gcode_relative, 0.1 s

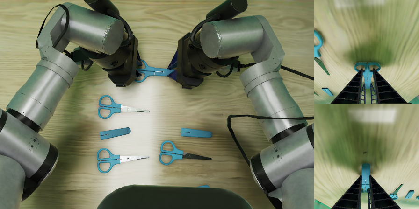R 439 -33 13, 0 34 -94, -100 1 0, 17. L 442 46 17, -1 -26 -97, 100 -3 0, 23. Camera 137 -8 1136, 19 1 -98, 3 -100 0

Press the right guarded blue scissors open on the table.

T1 G91 G1 X0.1 Y0.4 Z0.1 A0.0 B0.0 C0.0 S0.0
T2 G91 G1 X0.1 Y-0.3 Z-1.0 A0.0 B0.0 C0.0 S22.3
